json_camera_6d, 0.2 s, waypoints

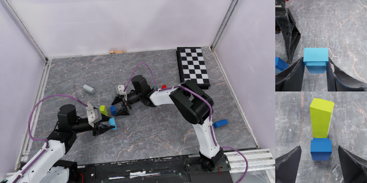R -121 91 872, -92 38 6, -30 -81 50, 63. L -116 143 761, 94 -13 32, 29 81 -51, 31. Camera 843, -2 -53 -85
{"right": {"position": [-0.121, 0.091, 0.872], "rotation": [-0.238, -0.440, -0.866, -0.299, -0.815, 0.497], "gripper": 0.063}, "left": {"position": [-0.116, 0.143, 0.761], "rotation": [0.197, -0.574, -0.795, 0.286, 0.809, -0.513], "gripper": 0.031}}

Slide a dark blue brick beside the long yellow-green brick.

{"right": {"position": [-0.118, 0.095, 0.875], "rotation": [-0.249, -0.448, -0.858, -0.299, -0.807, 0.509], "gripper": 0.063}, "left": {"position": [-0.116, 0.143, 0.761], "rotation": [0.197, -0.574, -0.795, 0.286, 0.809, -0.513], "gripper": 0.021}}
